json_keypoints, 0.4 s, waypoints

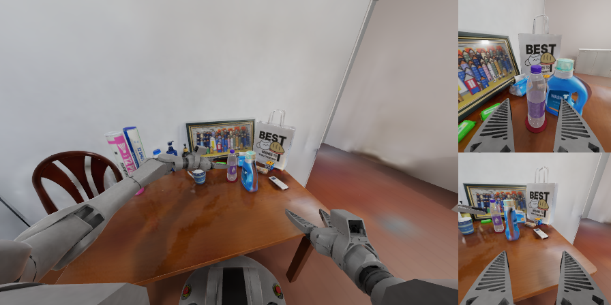R 207 -268 167, 92 -2 -39, -2 -100 1, 119. L 568 58 170, 58 -74 -34, -79 -62 0, 109. Base. Camera -123 24 592, 89 -1 -46, -1 -100 1
{"right": {"points": [96.3, -264.7, 213.0, 208.4, -198.2, 165.9, 205.6, -336.9, 167.5]}, "left": {"points": [498.0, 146.8, 210.6, 516.9, 18.3, 169.9, 618.4, 97.5, 170.5]}, "base": [0.0, 0.0, 0.000]}

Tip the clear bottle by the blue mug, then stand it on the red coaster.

{"right": {"points": [96.3, -264.7, 213.2, 208.4, -198.1, 166.1, 205.6, -336.9, 167.7]}, "left": {"points": [490.2, 156.5, 231.7, 504.8, 24.7, 190.3, 614.7, 111.3, 190.0]}, "base": [-0.5, 0.0, 0.000]}
